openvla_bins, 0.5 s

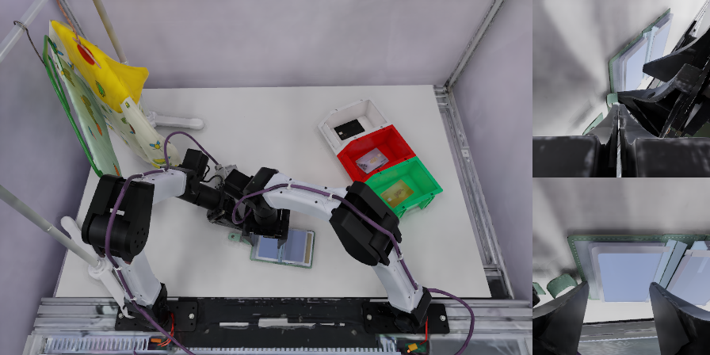R 0 171 992, 6 49 87, 99 9 -12, 63. L -67 126 996, 82 38 42, 54 -31 -78, 0. Camera 972, -3 -48 -88

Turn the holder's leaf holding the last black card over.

128 128 128 128 128 128 193 128 128 128 128 128 128 0
